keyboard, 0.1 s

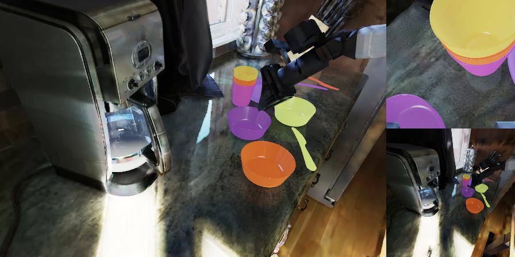R 216 355 579, -57 74 36, 74 28 61, 26. Camera 411, 1 60 80, 100 -2 0

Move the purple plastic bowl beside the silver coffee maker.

> x1
